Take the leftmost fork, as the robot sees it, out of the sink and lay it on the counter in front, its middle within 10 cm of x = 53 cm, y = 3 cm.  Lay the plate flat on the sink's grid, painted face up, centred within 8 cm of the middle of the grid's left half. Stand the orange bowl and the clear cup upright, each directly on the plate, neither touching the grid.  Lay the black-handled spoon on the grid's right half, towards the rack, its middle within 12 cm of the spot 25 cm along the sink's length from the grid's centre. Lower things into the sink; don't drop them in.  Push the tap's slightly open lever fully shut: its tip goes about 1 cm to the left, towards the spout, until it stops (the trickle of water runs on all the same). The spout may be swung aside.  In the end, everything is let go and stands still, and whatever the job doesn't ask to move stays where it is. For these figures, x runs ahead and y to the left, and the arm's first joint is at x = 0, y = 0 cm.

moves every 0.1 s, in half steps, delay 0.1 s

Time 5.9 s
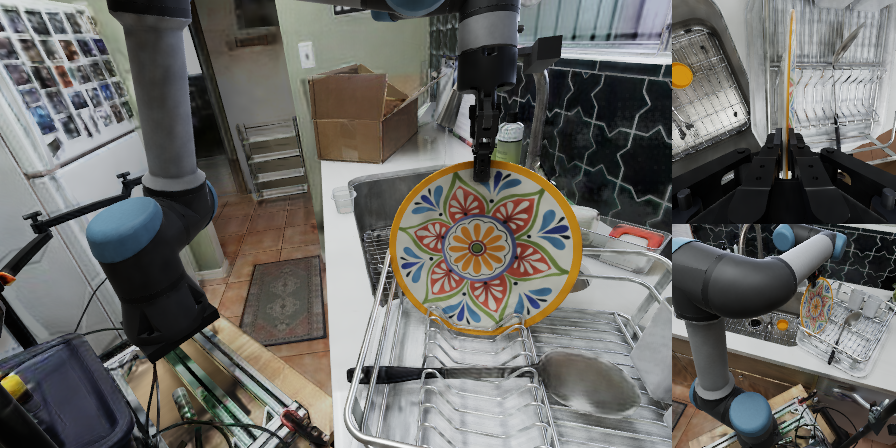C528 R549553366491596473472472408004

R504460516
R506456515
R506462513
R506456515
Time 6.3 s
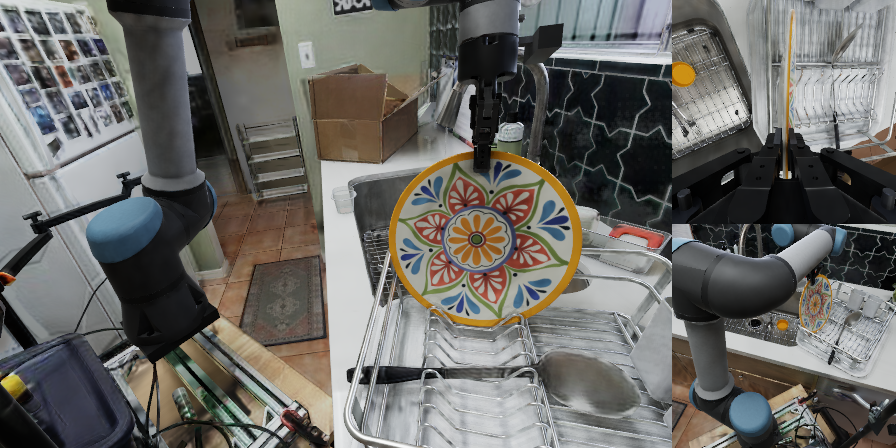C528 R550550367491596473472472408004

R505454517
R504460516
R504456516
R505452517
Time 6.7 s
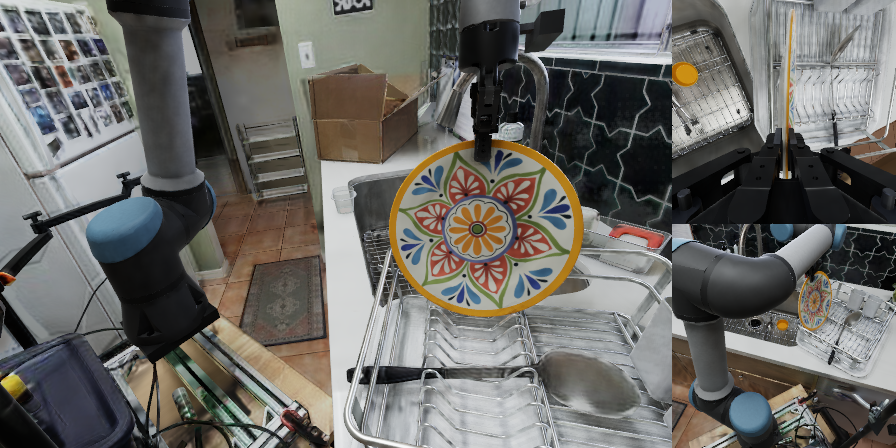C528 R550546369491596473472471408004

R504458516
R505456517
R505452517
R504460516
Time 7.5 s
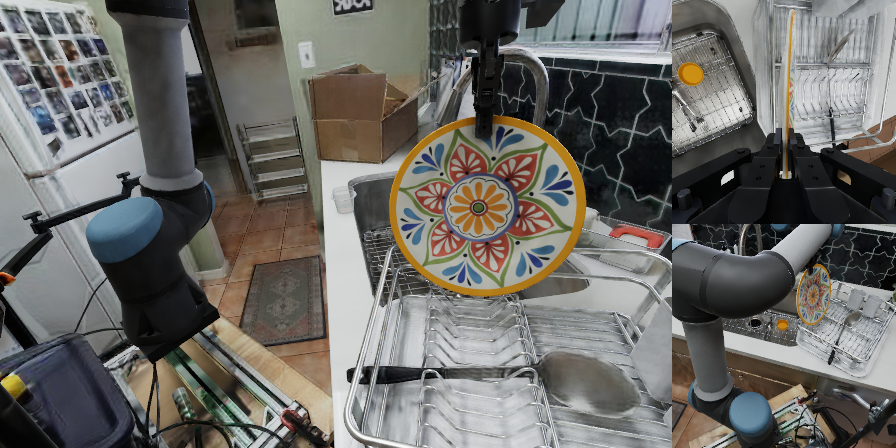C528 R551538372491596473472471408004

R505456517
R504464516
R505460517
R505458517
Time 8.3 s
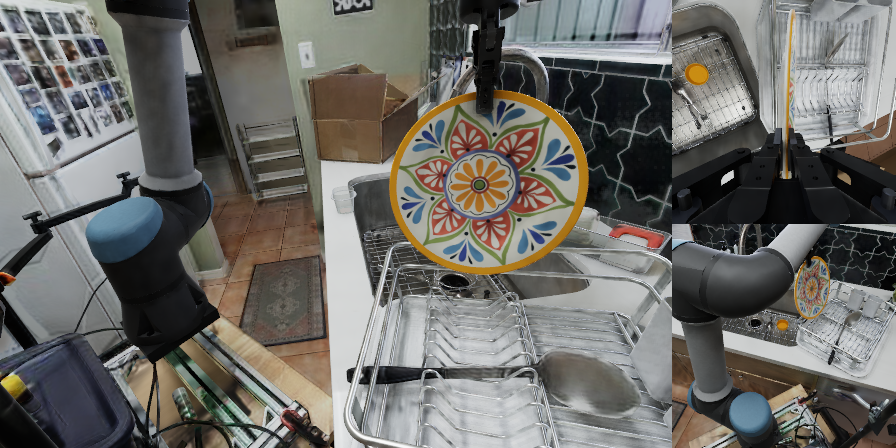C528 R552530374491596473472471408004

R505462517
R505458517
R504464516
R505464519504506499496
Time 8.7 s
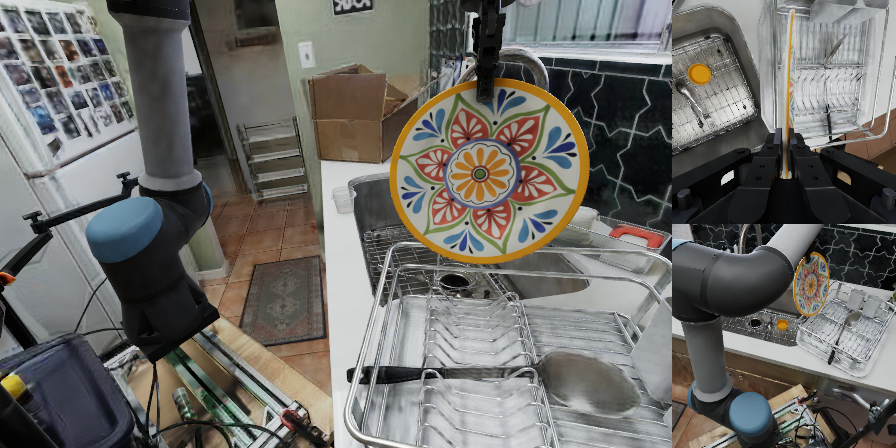C528 R552527376491596473472471408004

R504464526506510501496
R504468526508516501496
R502472526510518502496
R502478524510518502496
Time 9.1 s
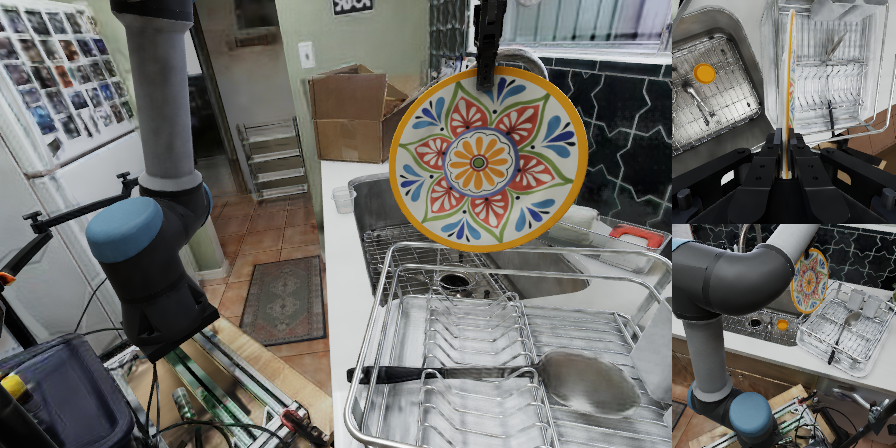C528 R553523378490596475469473409004

R501482522510518502496
R501484520510516500496
R501486518508516501496
R500488514506514501496
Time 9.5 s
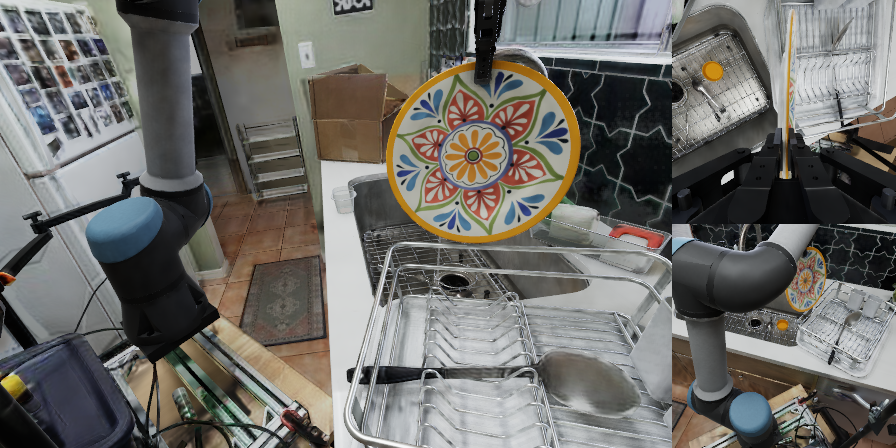C528 R553522380487597480463477410004

R500488512506512501496
R500488510506510501496
R500490510506510499496
R500490510506510499496
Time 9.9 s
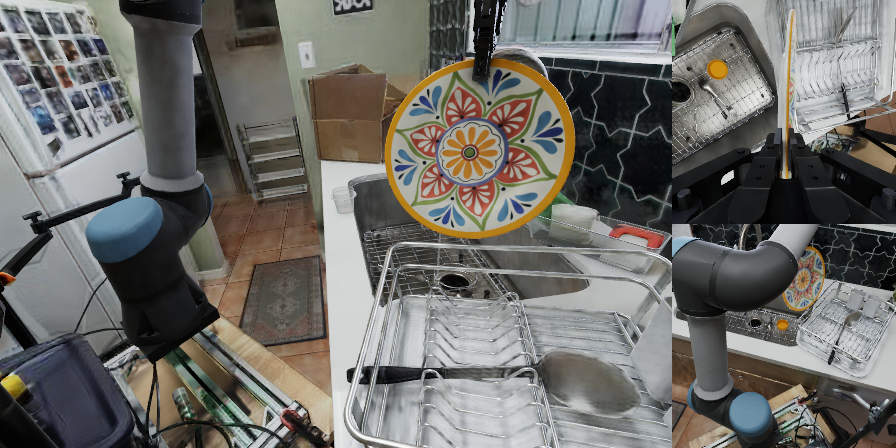C528 R553521382485598483458479412004

R500490510506510499496
R502490510506510499496
R502490510504510499496
R502490510504510501496
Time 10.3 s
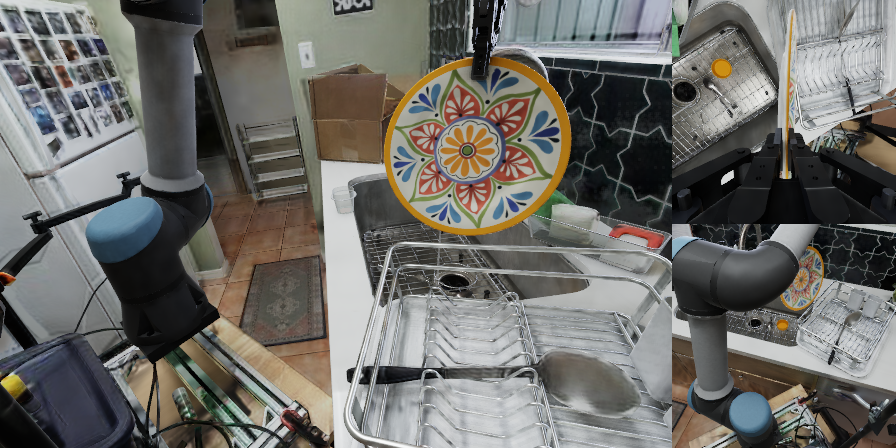C528 R553521383485598486455481413004

R502490510504508501496
R500490510504508501496
R499488508506508501496
R499488508506508499496
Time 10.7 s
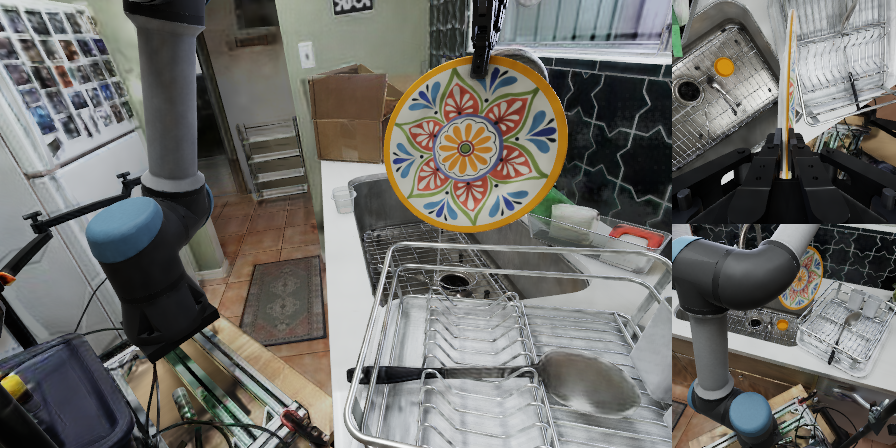C528 R553520384483598489452482414004

R501490506499532496496
R501492506495554495496
R501492504487586492496
R500492502482612489496
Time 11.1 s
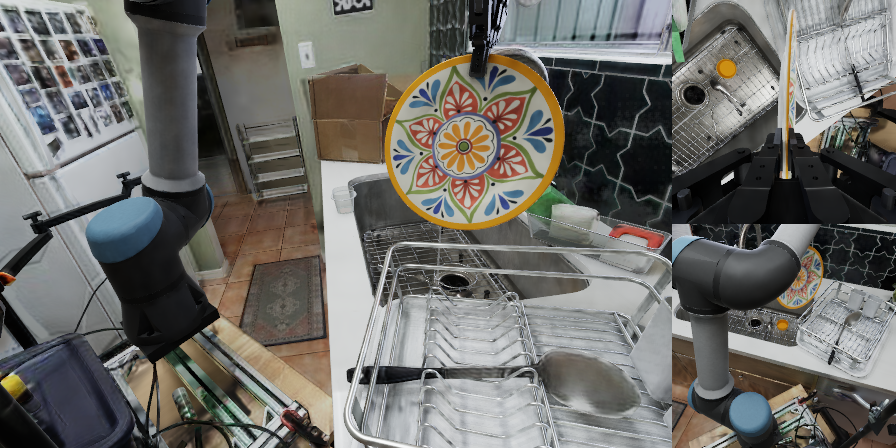C528 R553520385483598491442483420004

R500494502478632487496
R500494502475642486496
R500494502475648486496
R500494502475650486496
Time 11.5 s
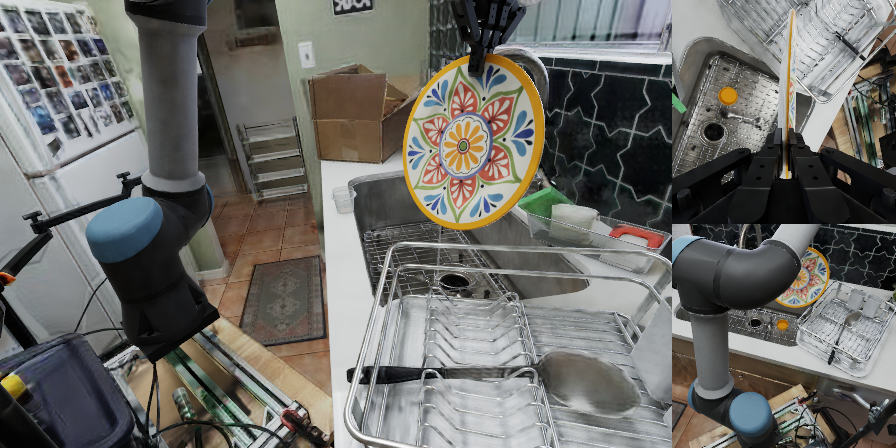C528 R553520385483598491410481460004

R500494502478640487496
R500494502478626487496
R500494502484592490496
R500494502489560494496
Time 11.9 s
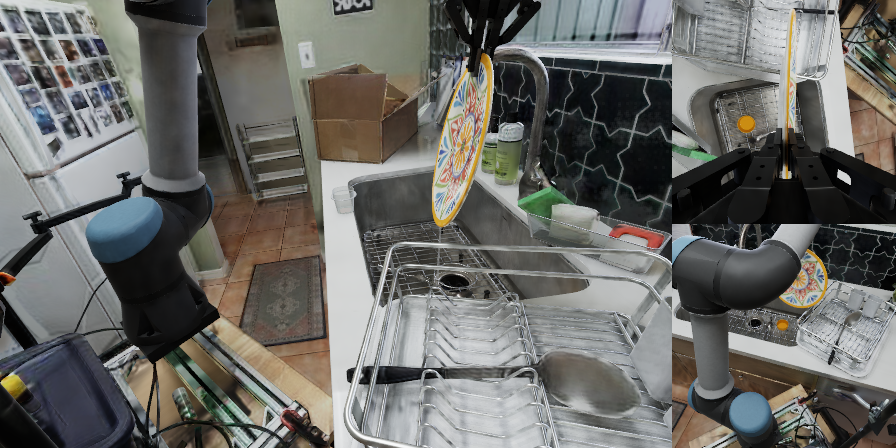C528 R553520385483598491403485519004

R500494502493532497496
R500494502498516498496
R500494502498508498496
R500492502
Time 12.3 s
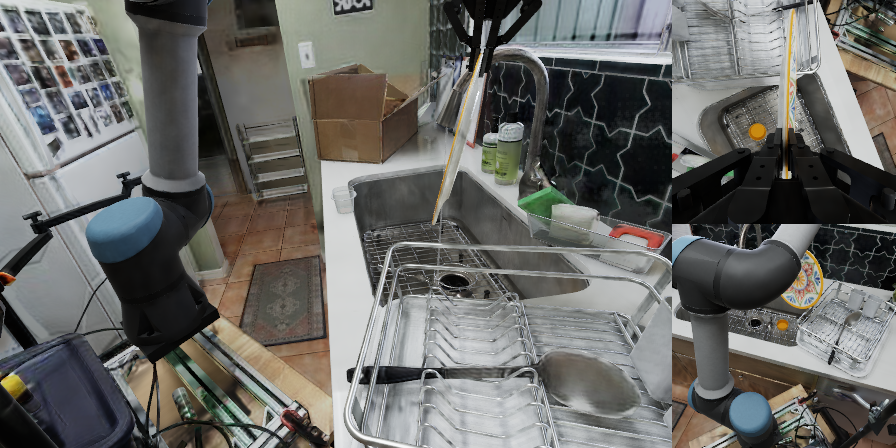C528 R553520385483598491408487537004

R500494502
R500494502
R498496502
hold
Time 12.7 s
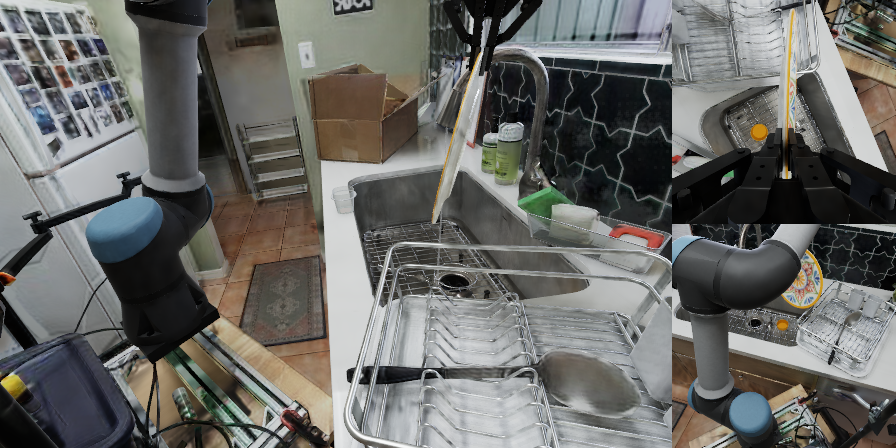C528 R553519385483598491409488539004

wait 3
R503504504502500500496
R517524520506506497496
R537556543509514495496
R558594572515524494496
R579636605519534491496
R592672637525542492496
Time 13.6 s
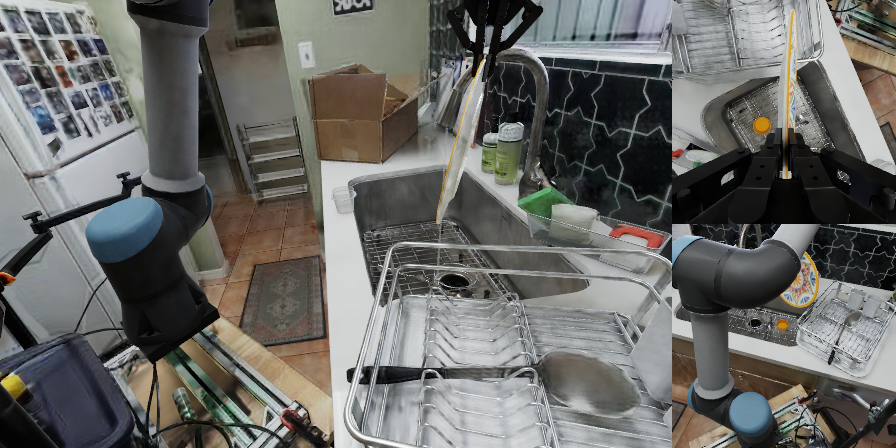C528 R557524389485599495410489543004

R597704669531550493496
R574668638526542496496
R569686659530546497496
R560702679535550501496
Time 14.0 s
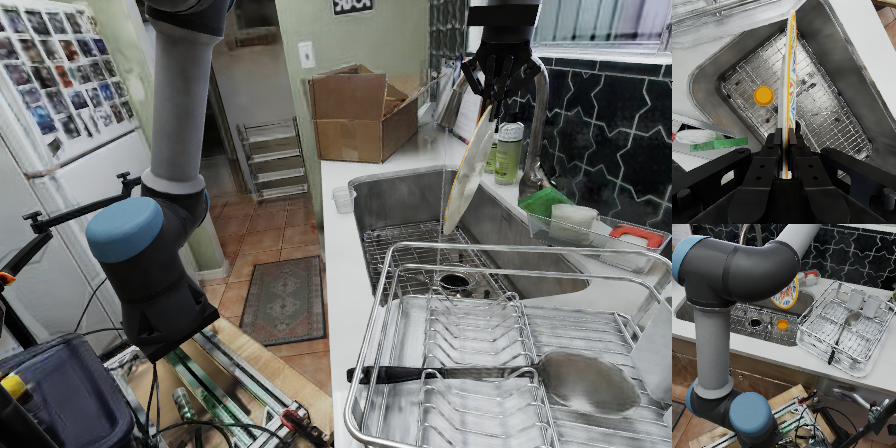C528 R568544406489599508419487557004

R545666647529542502496
R535688673535546505496
R520702691538550510496
R510664654532542509496
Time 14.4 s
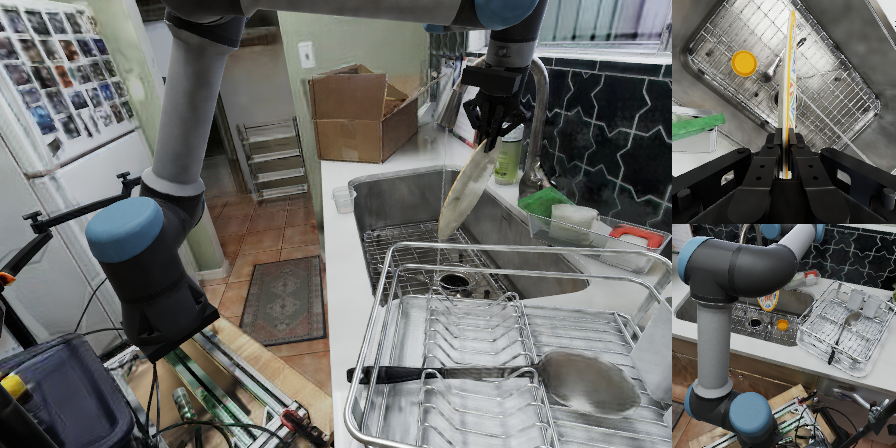C528 R574565426492597522431479569004

R493680675537546515496
R473688688540548520496
R473650650531538519496
R455660663536540523496
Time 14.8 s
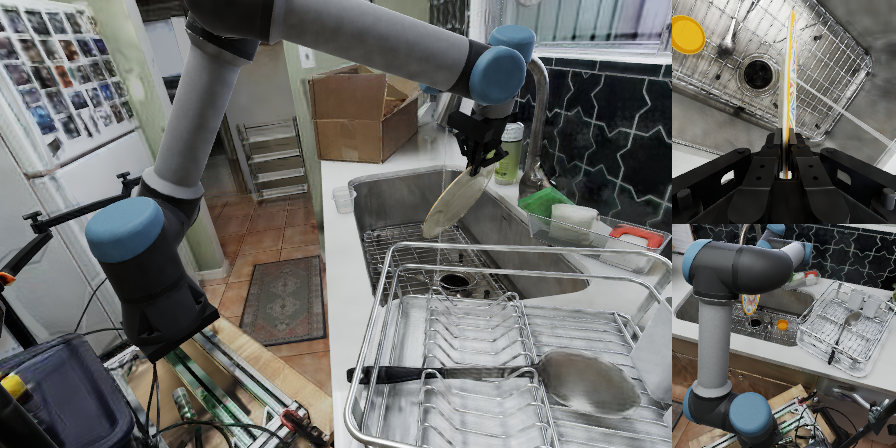C528 R574585447494592538446465576004

R437658666537540529496
R418662673539540532496
R403656671540540536496
R395642656536536537496
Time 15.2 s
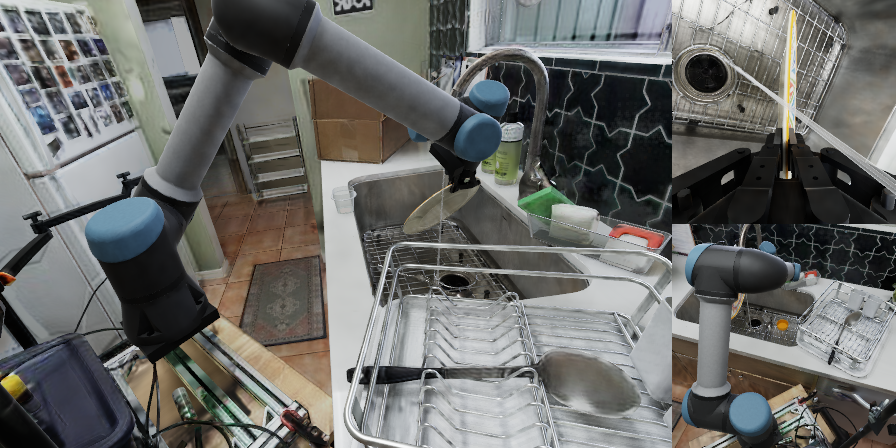C528 R568604467493585552463449578004

R397620631532530536496
R409596603525524531496
R429570574520516523496
R451548546513510516496
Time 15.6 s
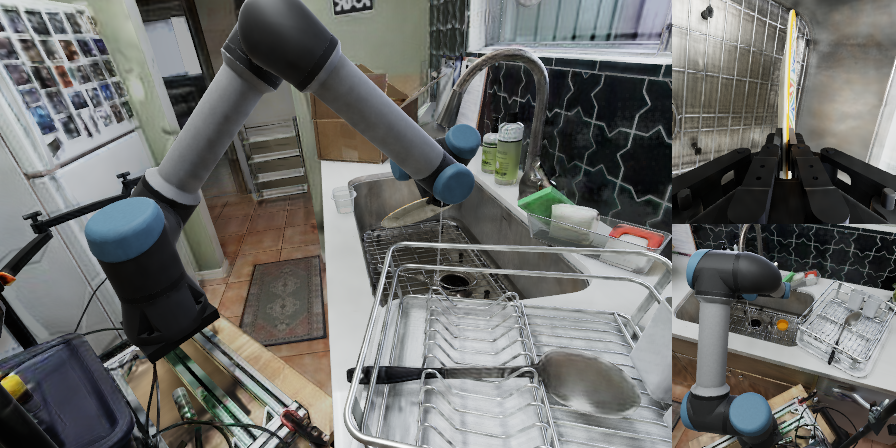C528 R557618484489576565481435573004

R469530525508506511496
R482520513503504506496
R489514506
R492512503
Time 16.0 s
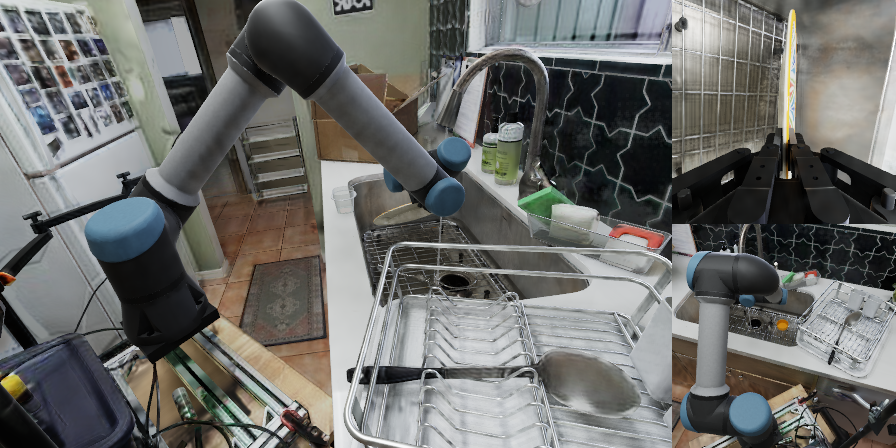C528 R553621488488572568486431571004

R494510501
R496508501
R496506501
R498504500
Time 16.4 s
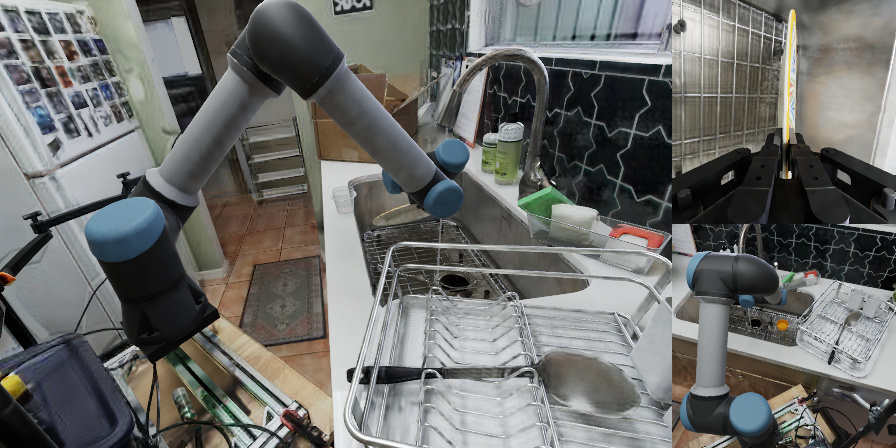C528 R552622488488572568487431571004

hold
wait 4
R502510500
R502520500
R502532500
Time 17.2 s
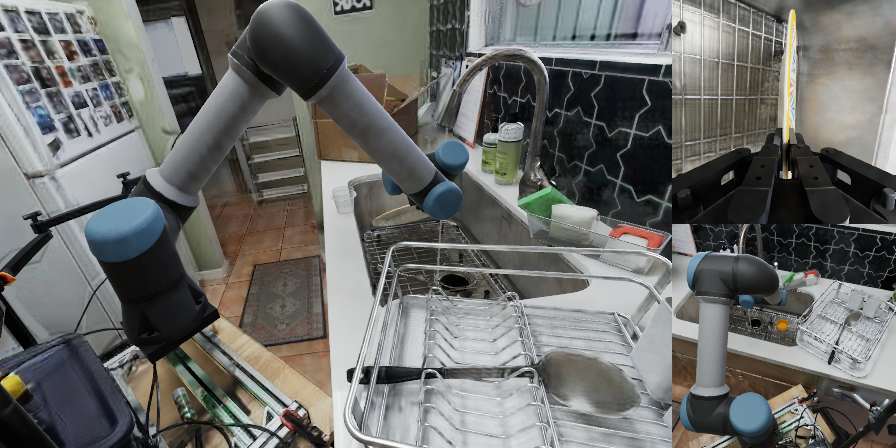C528 R552623488488572568488431571004

R502538498
R503540495
R505542491
R506540487
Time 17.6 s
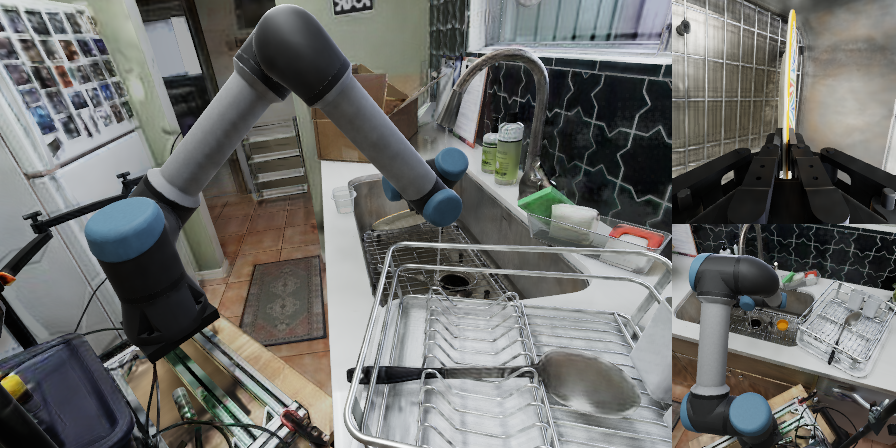C528 R551628488488572568488431571004

R509540480
R510538476
R510540472
R510540470
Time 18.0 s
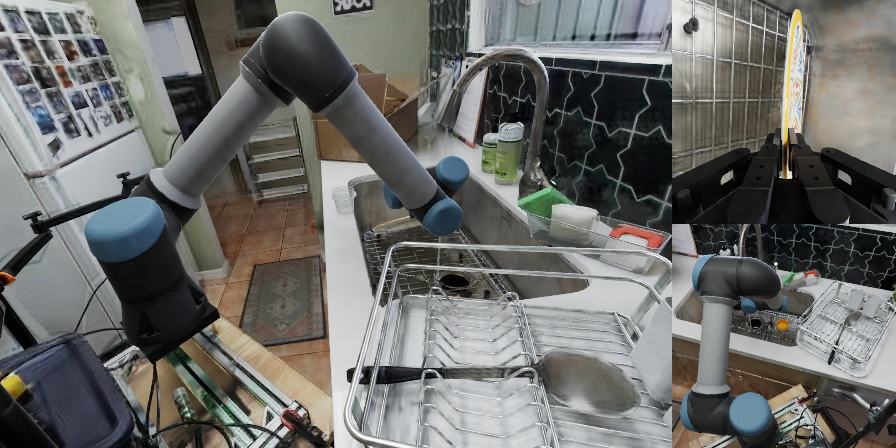C528 R552632486488572568487431571005

R510542470
R510542470
R508544470
R508544470
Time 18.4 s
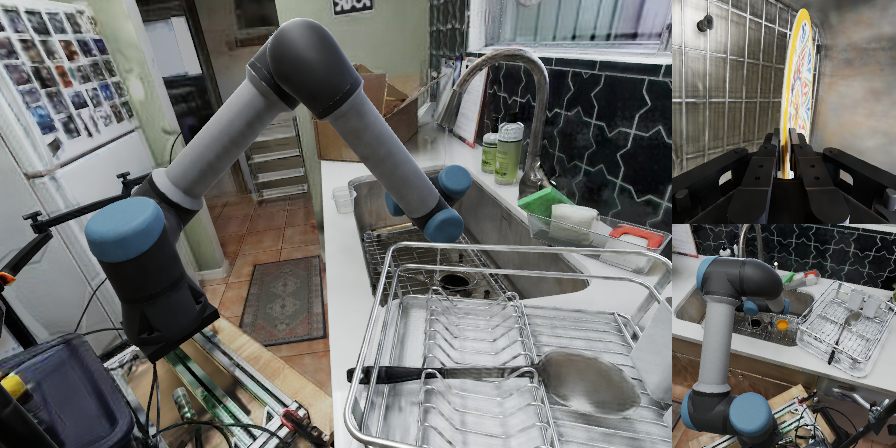C528 R552637484488572568487431571007

R508546470496500501493
R508546472
R508546472
R508548474
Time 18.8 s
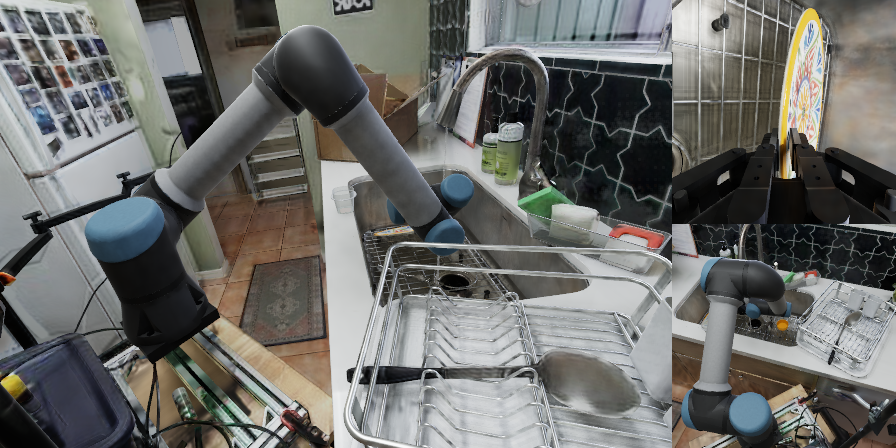C528 R553641481487572568487431571010

R508548474
R506548475
R506550477
R506550477
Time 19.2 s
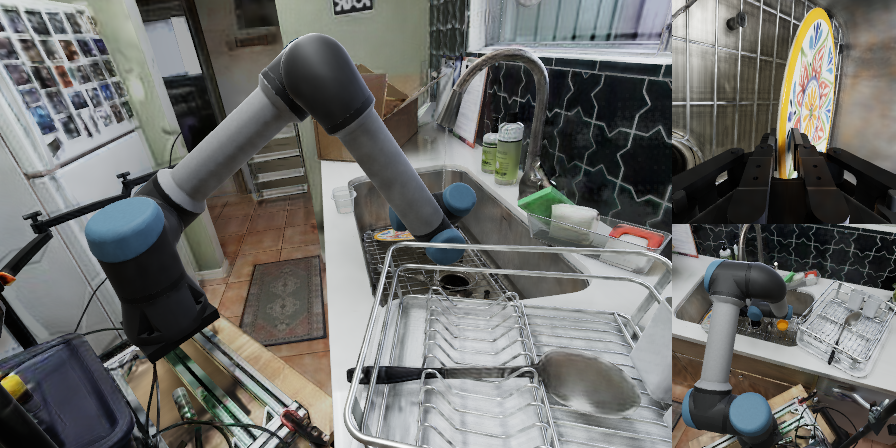C528 R553647479487572568487431571012

R507550479496500499490
R507550479
R507550479
R507548481
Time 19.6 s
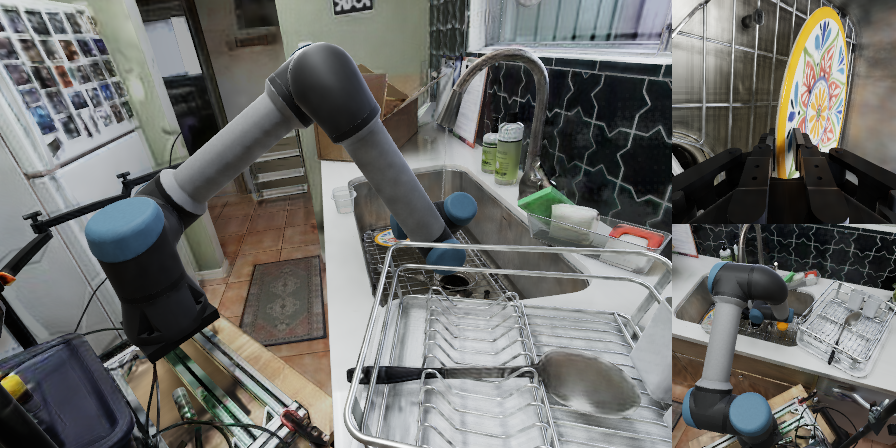C528 R554652477487573567487431572014

R505546483
R506544485
R506544485
R504542487
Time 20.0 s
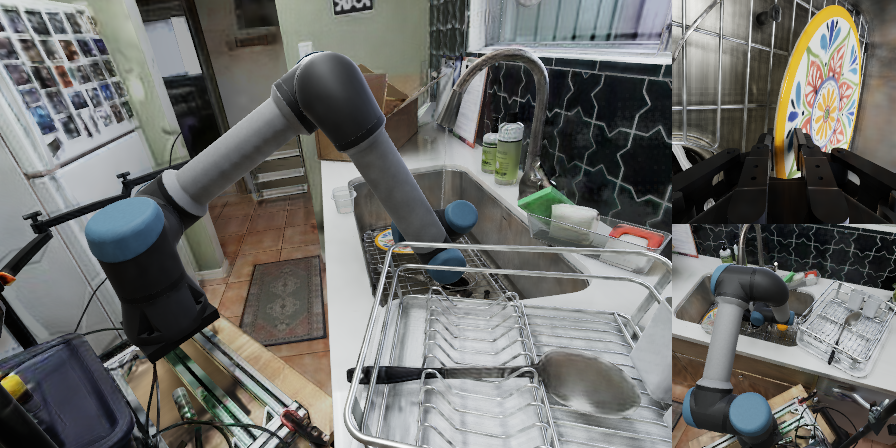C528 R554657475487573567487432572017

R504542487496500499490
R504534489
R503524491
R504516485492500499490
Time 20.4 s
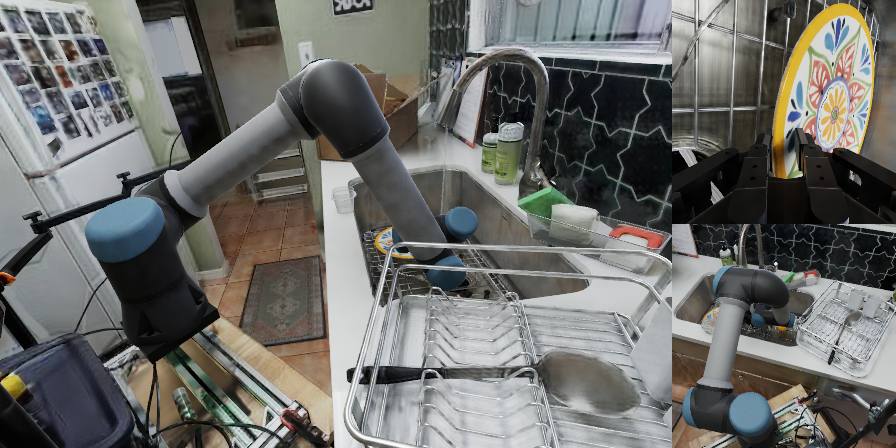C528 R554661475488574567487432572019

R505510479488500498490
R506506473483500497514
R507502469481502497496
R507498469479502495505
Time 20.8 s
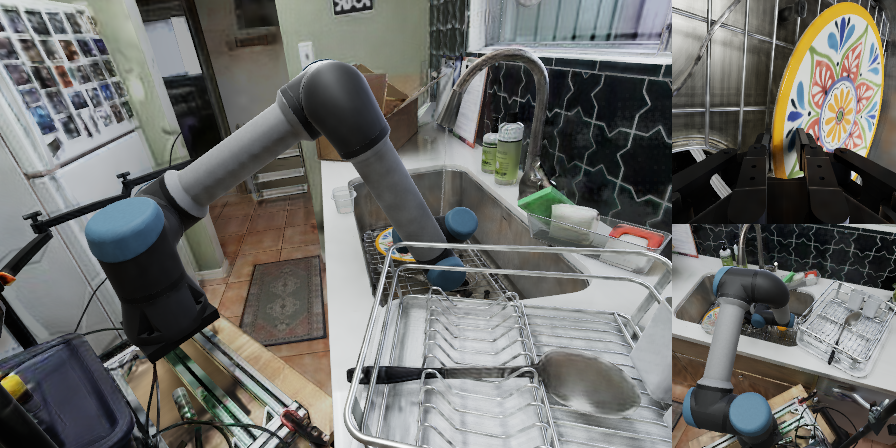C528 R554662473488576564486435575020

R507492469477502495500
R506482473473500494500
R506472477469500495507
R505462481465500493500
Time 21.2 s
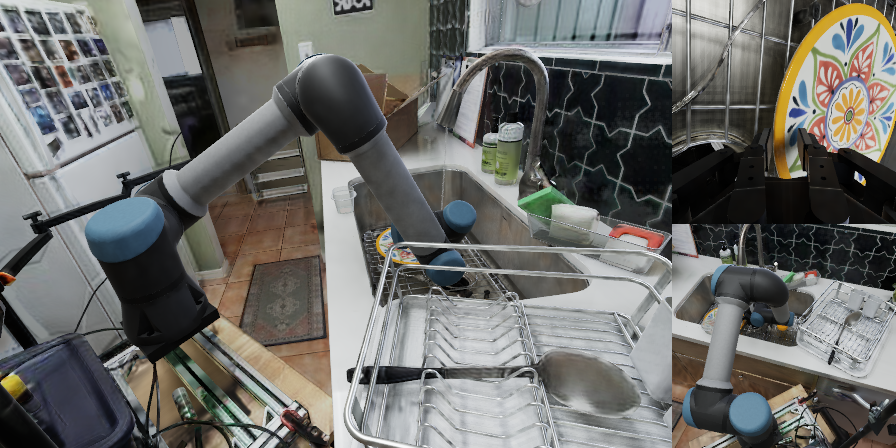C528 R555662470490582557486442580025

R505456483463500494500
R506452485460500492500
R504448487460500492500
R504448487460500492500
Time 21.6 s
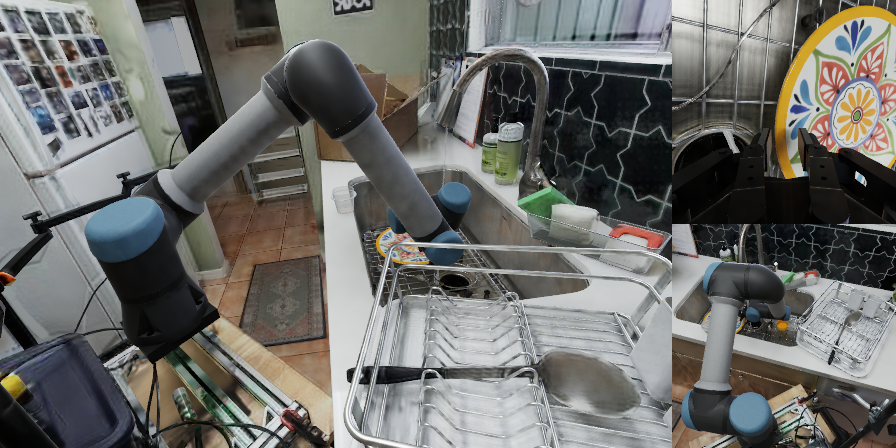C528 R555658468492590544484455588025

R504446487460500492500
R505458491469500493500
R505468493479500495500
R506478497487500496500
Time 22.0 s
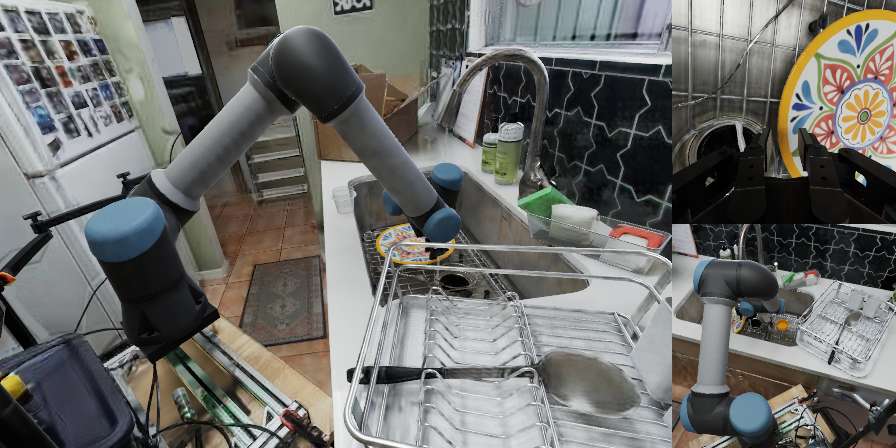C528 R555653466494595529483470594025

R506484497493500497500
R506488499
R506488499
R506490499
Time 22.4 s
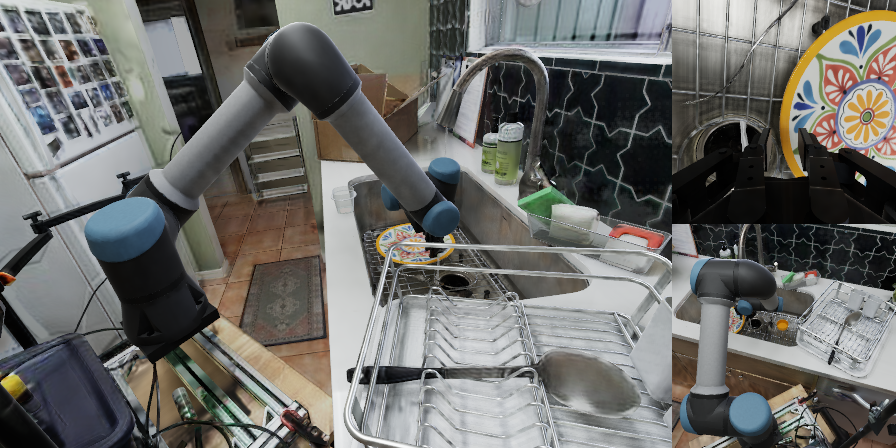C528 R555652466495597526483474595025

R506492499
R504496499
hold
hold
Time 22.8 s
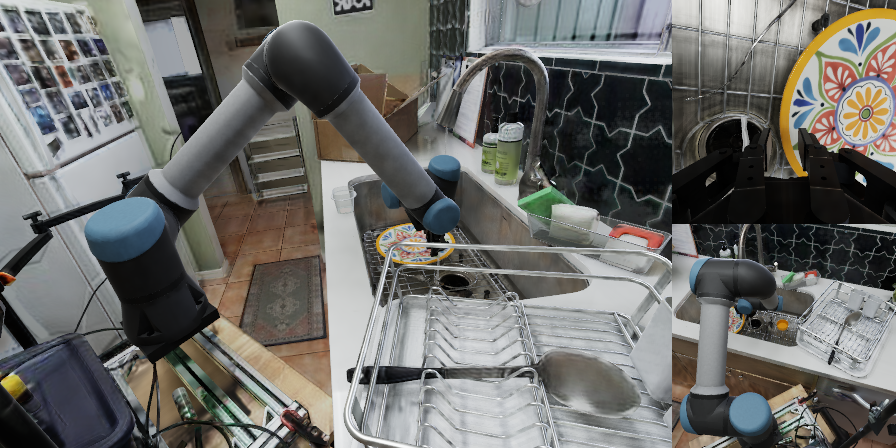C528 R556651466495597525482474595025

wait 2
R506504489496506503500
R529508455489522506500
R556512406476546512500
R584516349462570516500
R602516300450590518500
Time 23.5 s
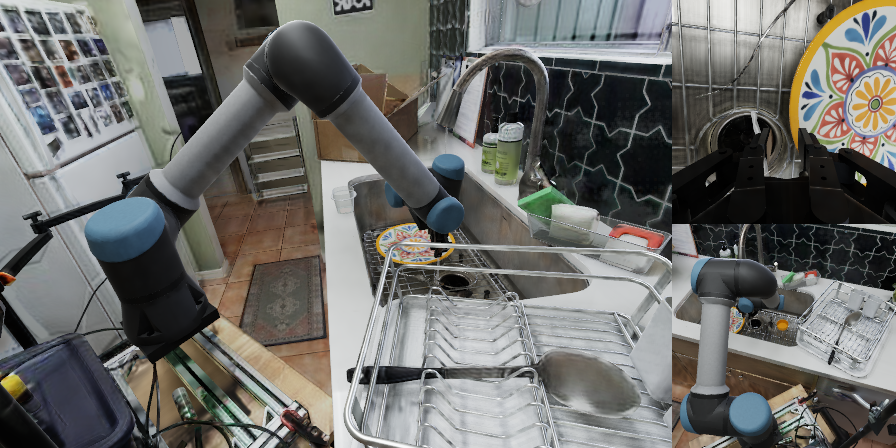C528 R559650461496598521491478597025

R610512268444602517500
R582508313453580513500
R574502312455578511500
R561500331459570508500
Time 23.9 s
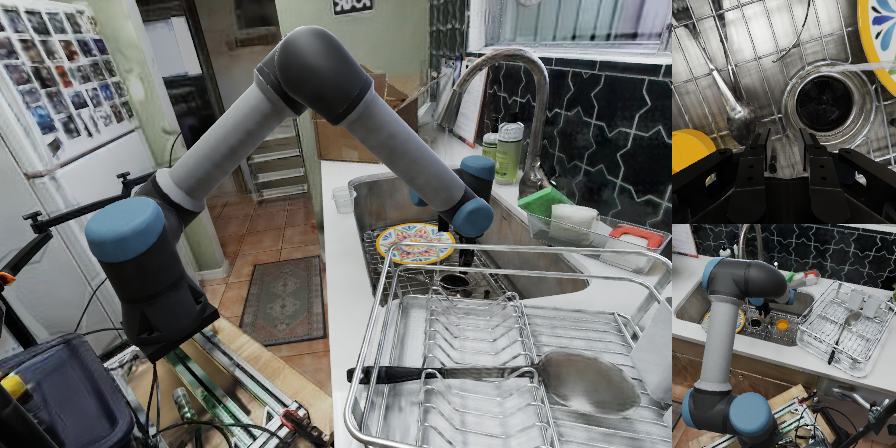C528 R572651438494600503528499596025

R547500357466558505500
R530502396474542504500
R516504435484526502500
R507506465490514504500
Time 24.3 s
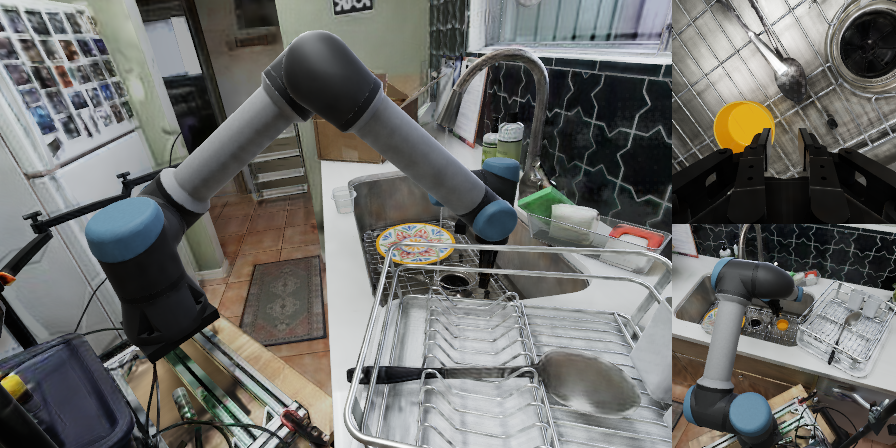C528 R578650421491599491551513585025

R501508482496506503500
R498510490
R497510492
R495510495
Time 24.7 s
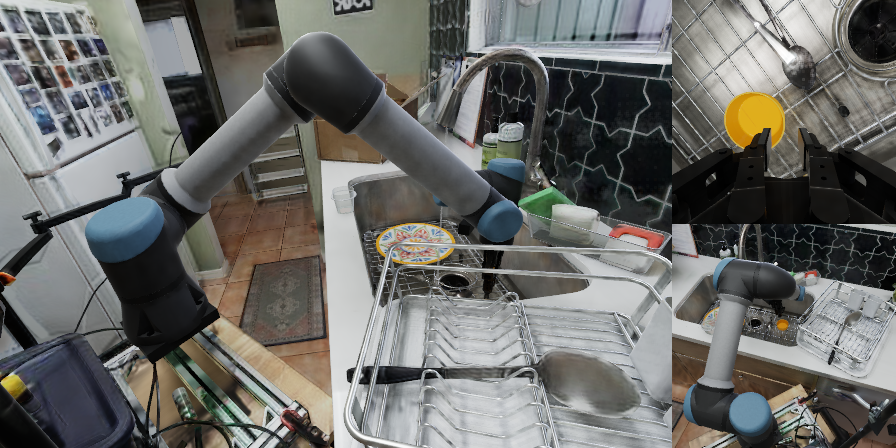C528 R579650418490599489554515583025

R495508497
R496504499
hold
hold
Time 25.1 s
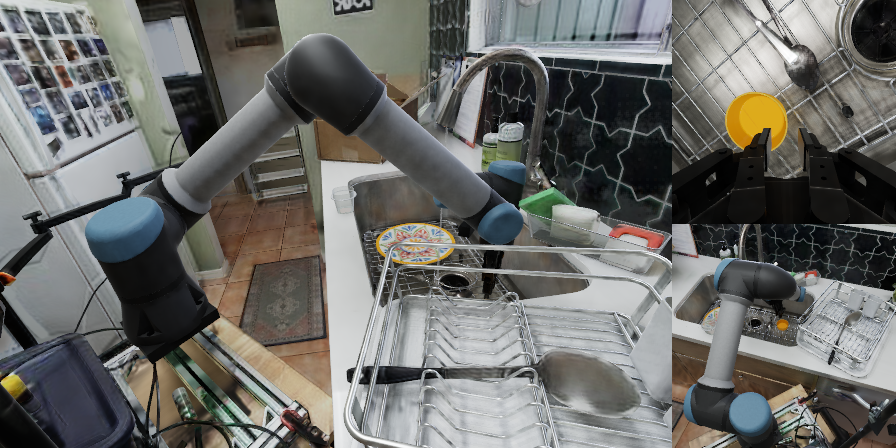C528 R579651417489599488554516583025

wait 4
R502498502
R502508502
R502520500
R500530498
R500538498
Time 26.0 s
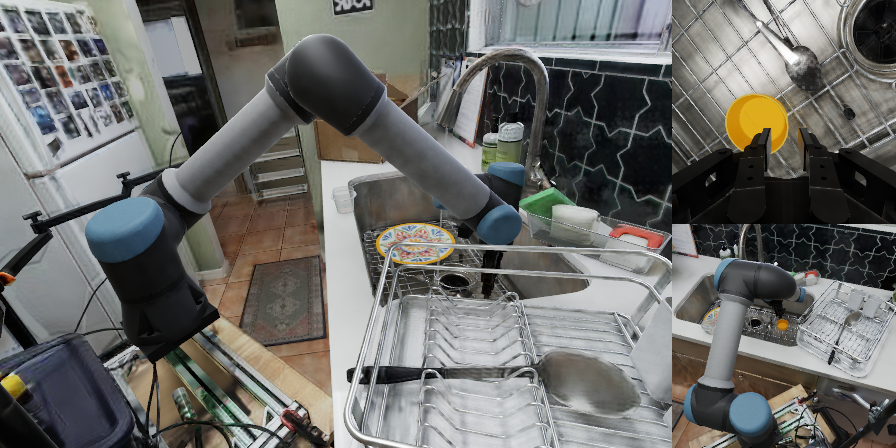C528 R578652417489599488554516583025

R499542496
R499542496
R499540494
R499540494
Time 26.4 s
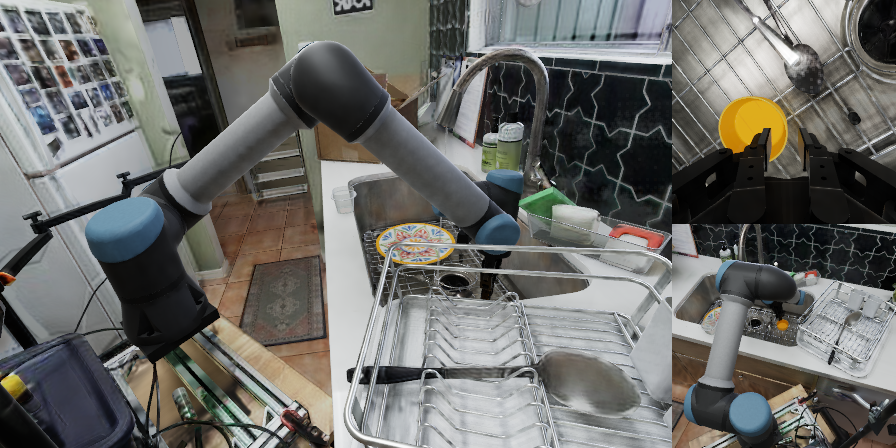C528 R578656417489599488554516583025

R499538494
R499538494
R499530496
R502520498
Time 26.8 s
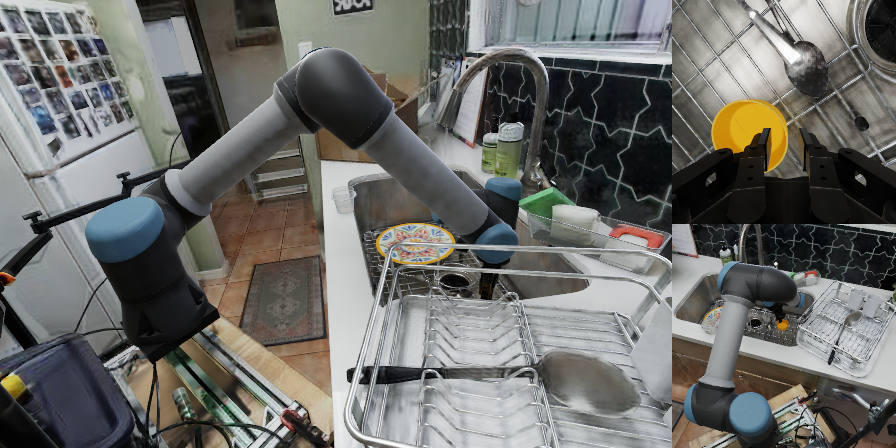C528 R578661416489599488554516583025

R502512498
R502508498500500500475
R502504498500500500475
R502504498500500500475
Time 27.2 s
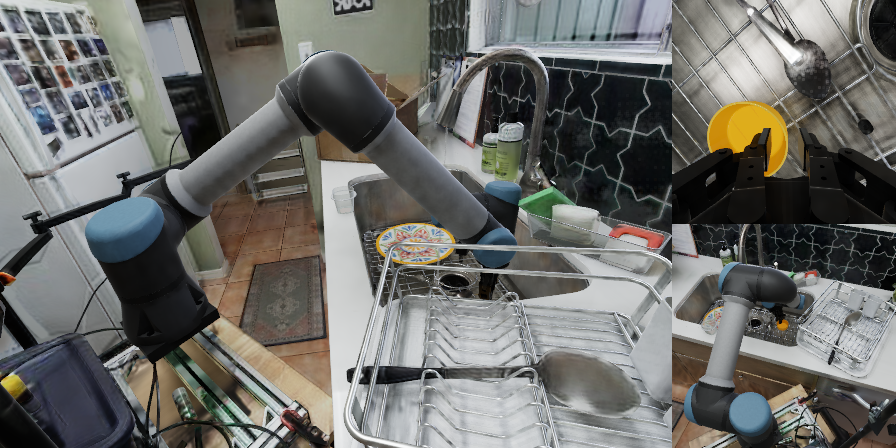C528 R577663416489599488554516583025

hold
R502502500500500500489
R502500500500500500495
R500500500500500500495
